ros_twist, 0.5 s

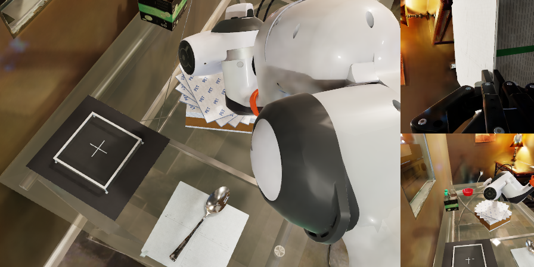R 754 -89 152, 50 -80 -34, -18 29 -94, 8. Camera 151 201 801, 45 -6 -89, -3 -100 6

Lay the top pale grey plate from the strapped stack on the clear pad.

twist: {linear: {x: 0.006, y: -0.010, z: 0.057}, angular: {x: -0.08, y: -0.05, z: -0.01}}
gripper: {position: 0.000}
